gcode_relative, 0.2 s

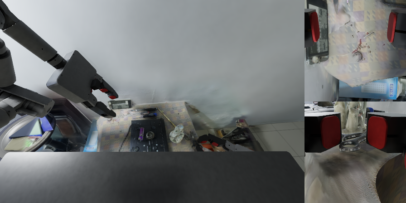R 305 -260 37, 50 86 -6, 86 -51 0, 13. L 476 213 161, 8 -31 -95, -100 -3 -8, 106. Base. Head 0 52. Camera 139 -1 638, 61 -1 -79, -1 -100 1

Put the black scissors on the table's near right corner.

T1 G91 G1 X-3.3 Y0.1 Z-0.9 A0.0 B0.2 C-0.2 S4.7
